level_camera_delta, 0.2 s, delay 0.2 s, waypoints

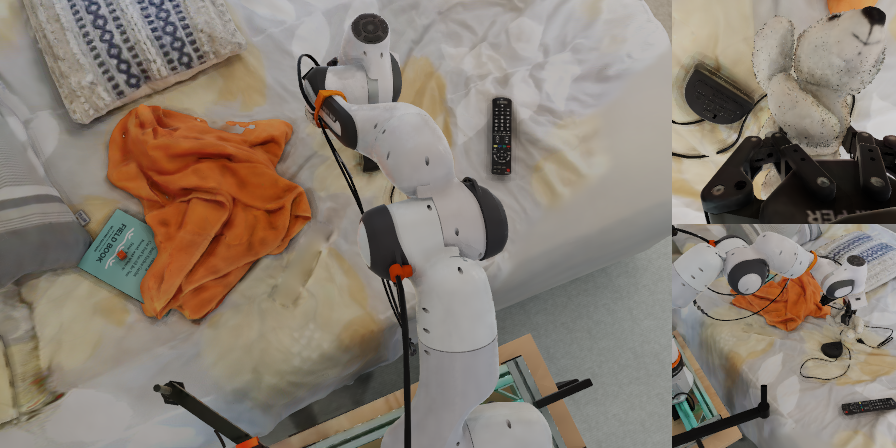R 24 1290 741, -11 98 14, -66 -18 73, 58. Camera 1396, 0 95 31, 100 0 0

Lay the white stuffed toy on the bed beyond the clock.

R503551527501497503460
